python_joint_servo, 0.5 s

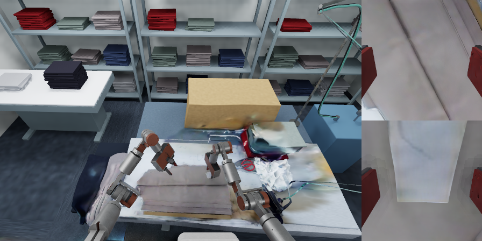R joints 159 -105 -87 -27 -9 96 83, 617 -133 40, 0 0 -100, -95 -32 0, 63. L joints -145 -92 127 -73 -64 107 62, 546 128 224, -22 -45 -86, -90 44 0, 62. Camera -53 67 1291, 69 1 -72, 0 -100 -1
right.servo_j([2.767, -1.838, -1.510, -0.478, -0.154, 1.676, 1.453])
right.gripper.move(0.063)
left.servo_j([-2.534, -1.599, 2.213, -1.282, -1.109, 1.873, 1.088])
left.gripper.move(0.062)

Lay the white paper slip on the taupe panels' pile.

right.servo_j([2.771, -1.816, -1.570, -0.466, -0.084, 1.672, 1.476])
right.gripper.move(0.064)
left.servo_j([-2.532, -1.603, 2.216, -1.281, -1.110, 1.873, 1.091])
